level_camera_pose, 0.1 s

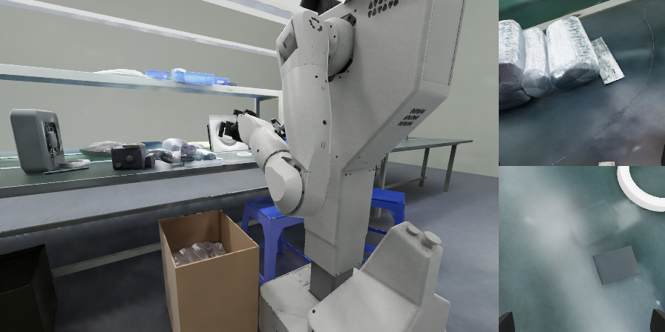R 147 107 1277, -69 72 6, -2 -10 100, 76. L -102 61 1014, -47 35 81, 88 30 38, 90. Camera 206, 0 20 98, 100 0 0
R537527569431572506498490600076 L475515504453535581588530538090

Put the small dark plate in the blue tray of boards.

R530528579448585493480496598072 L475515504453535581588530538089
